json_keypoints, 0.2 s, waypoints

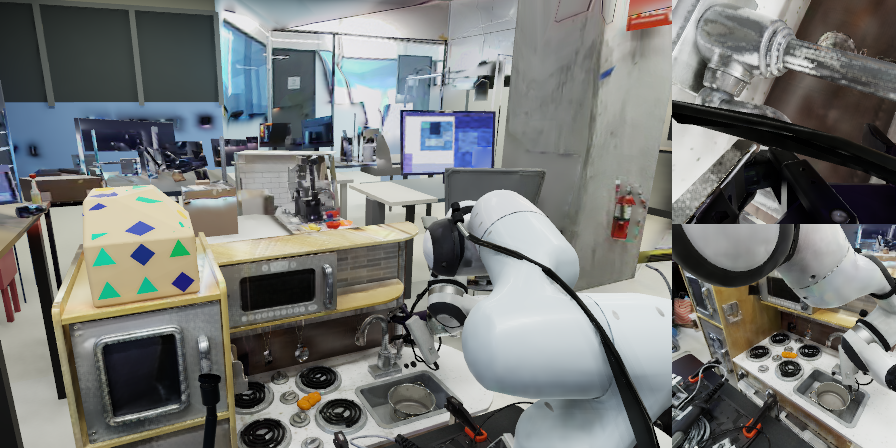R 791 -194 111, 76 44 -47, 31 39 87, 56. Camera -313 407 787, 90 -35 -26, -36 -93 0
{"arm": {"points": [699.4, -247.2, 167.5, 779.4, -209.4, 77.9, 802.9, -179.4, 144.1]}}

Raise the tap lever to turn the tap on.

{"arm": {"points": [698.0, -247.6, 159.3, 777.5, -208.2, 70.1, 801.1, -179.2, 136.0]}}
